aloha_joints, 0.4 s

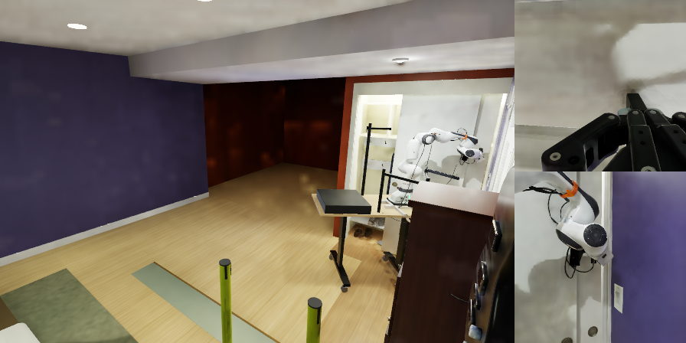R joints 16 0 -19 -114 107 139 -26, 79 -724 536, 59 -79 -15, 8 -13 99, 0. Camera -2634 1396 1067, 96 5 -26, 5 -100 0
[0.285, 0.008, -0.323, -1.992, 1.868, 2.426, -0.462, 0.00]

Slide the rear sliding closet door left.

[0.318, -0.045, -0.285, -2.052, 1.898, 2.445, -0.509, 0.00]
